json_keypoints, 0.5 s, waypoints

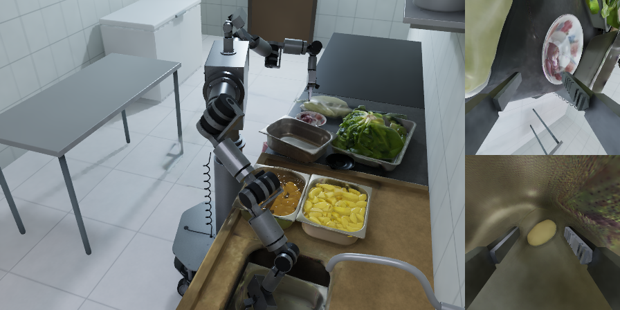R 175 -799 -151, -39 -15 -91, -35 94 0, 56. L 452 518 120, -3 -61 -79, -2 -79 61, 50. Base. Camera 204 -1727 1222, -8 82 -56, 100 10 0
{"right": {"points": [221.9, -780.8, -41.5, 188.4, -834.2, -150.5, 161.8, -762.8, -150.7]}, "left": {"points": [454.9, 591.1, 215.0, 451.1, 490.3, 141.2, 452.5, 545.6, 98.6]}, "base": [0.0, 0.0, 0.000]}

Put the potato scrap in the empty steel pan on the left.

{"right": {"points": [221.3, -780.9, -45.0, 187.5, -834.1, -153.9, 160.9, -763.3, -154.0]}, "left": {"points": [455.0, 591.3, 215.7, 451.3, 490.2, 142.2, 452.7, 545.6, 99.3]}}
